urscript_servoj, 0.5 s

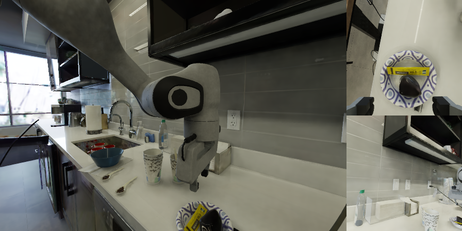R joints -31 3 7 -128 0 130 -80, 481 -220 160, 0 0 -100, 98 19 0, 64. Camera 170 -403 360, 74 66 -9, 67 -75 0
servoj([-0.5452, 0.0486, 0.1167, -2.2354, -0.0081, 2.2766, -1.3970])
rq_move(46)

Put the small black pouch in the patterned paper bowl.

halt
